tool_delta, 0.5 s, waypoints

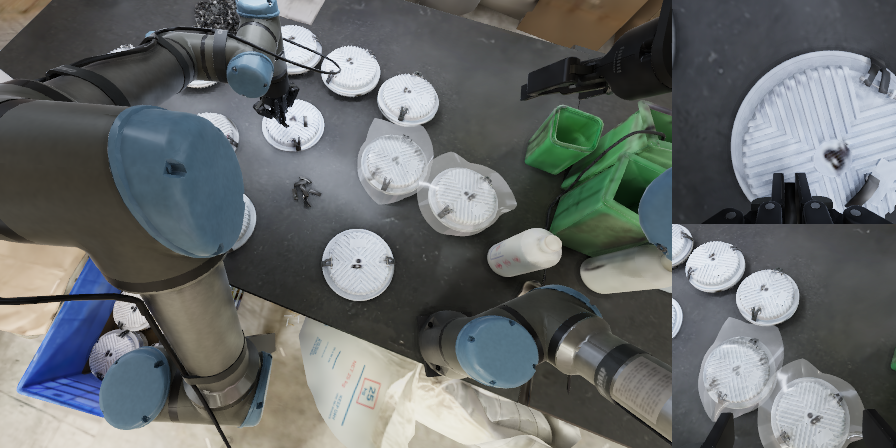R 337 336 325, -4 88 48, 100 1 7, 88. L -130 686 547, 0 100 0, 77 0 63, 11. Camera 760, 4 95 32, 100 -4 0

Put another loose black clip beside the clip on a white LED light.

L518497507500500492489
